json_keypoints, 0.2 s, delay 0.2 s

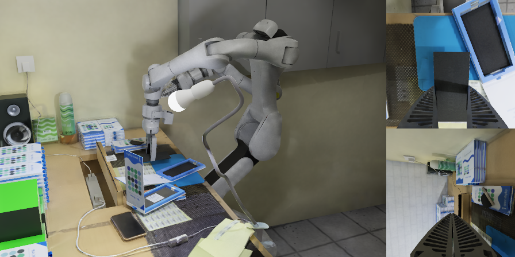R 434 -253 268, 92 0 -38, -38 0 -92, 0. L 546 -15 60, 8 -1 -100, 0 100 -1, 71. Camera 972 1679 820, -33 -88 -34, -94 35 0
{"right": {"points": [322.7, -252.5, 313.9, 437.4, -252.7, 277.1, 429.7, -252.7, 258.6]}, "left": {"points": [536.7, -14.4, 179.8, 546.0, 30.2, 59.9, 545.8, -60.7, 60.5]}}

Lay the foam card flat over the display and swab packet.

{"right": {"points": [322.7, -252.4, 313.9, 437.3, -252.5, 277.2, 429.7, -252.5, 258.7]}, "left": {"points": [541.1, 50.4, 199.6, 547.9, 94.9, 80.1, 558.2, 8.0, 80.4]}}
